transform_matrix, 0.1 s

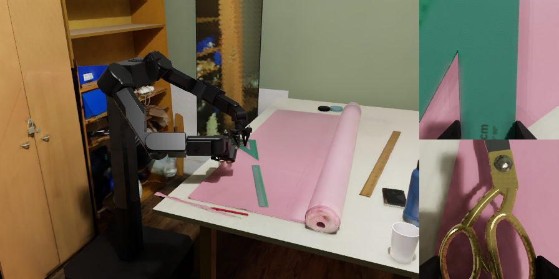R 480 -47 74, -6 63 -77, 100 9 0, 68. L 463 298 25, 17 -18 -97, -68 -73 2, 39. Camera 996 -1663 796, -33 88 -34, 94 35 0
right matrix: -0.068 0.996 -0.057 0.480 0.769 0.088 0.633 -0.047 0.635 -0.001 -0.772 0.074; gripper: 0.068
left matrix: 0.713 -0.682 0.165 0.463 -0.658 -0.731 -0.179 0.298 0.243 0.019 -0.970 0.025; gripper: 0.039

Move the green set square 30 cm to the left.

right matrix: -0.074 0.996 -0.058 0.478 0.767 0.094 0.635 -0.044 0.637 0.003 -0.771 0.073; gripper: 0.026
left matrix: 0.715 -0.673 0.191 0.471 -0.649 -0.740 -0.178 0.306 0.261 0.004 -0.965 0.035; gripper: 0.034
